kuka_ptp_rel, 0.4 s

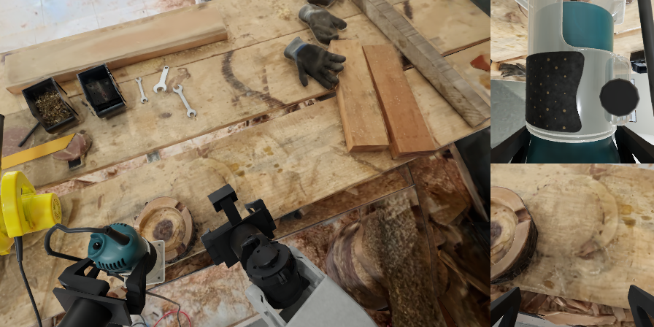R joints 18 -19 12 118 -26 -54 -15, 454 -182 124, 64 12 -76, 17 -99 -1, 89. L joints 41 50 -89 -121 -118 -8 43, 449 8 201, 74 -47 -49, 54 84 1, 71. Camera 324 -163 678, 39 -17 -90, -39 -92 0

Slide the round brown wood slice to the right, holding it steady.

R: PTP_REL {A1 -4.86, A2 1.63, A3 7.80, A4 -1.62, A5 -15.56, A6 0.08, A7 -22.56}
L: PTP_REL {A1 -0.38, A2 4.36, A3 -0.01, A4 -1.67, A5 -0.37, A6 1.52, A7 -0.72}
L: GRIP(30.2)
